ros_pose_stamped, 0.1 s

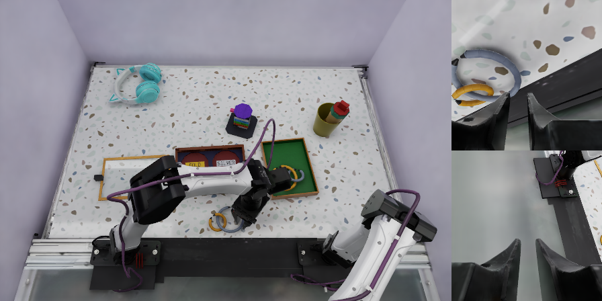R -213 17 249, 18 92 -36, 98 -15 13, 21. L 85 -40 44, -7 -2 -100, -61 -79 6, 20. Camera -170 24 964, 48 -1 -88, 0 -100 1
right_pose: {position: {x: -0.2132, y: 0.0167, z: 0.2494}, orientation: {x: -0.599, y: -0.565, z: -0.463, w: 0.328}}
right_gripper: {position: 0.0213}
left_pose: {position: {x: 0.0849, y: -0.0397, z: 0.0442}, orientation: {x: 0.945, y: -0.324, z: -0.028, w: 0.022}}
left_gripper: {position: 0.0199}

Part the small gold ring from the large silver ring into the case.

right_pose: {position: {x: -0.2087, y: 0.0180, z: 0.2040}, orientation: {x: -0.612, y: -0.560, z: -0.486, w: 0.274}}
right_gripper: {position: 0.0203}
left_pose: {position: {x: 0.0849, y: -0.0398, z: 0.0442}, orientation: {x: 0.945, y: -0.324, z: -0.028, w: 0.023}}
left_gripper: {position: 0.0192}
